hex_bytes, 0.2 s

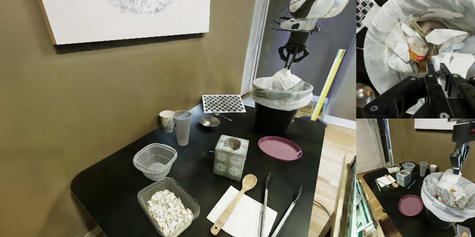R 541 186 880, -1 99 17, 77 12 -63, 10. Camera 552, -1 47 89, 100 3 0

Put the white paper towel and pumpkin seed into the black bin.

7C0840A04800800800FF7
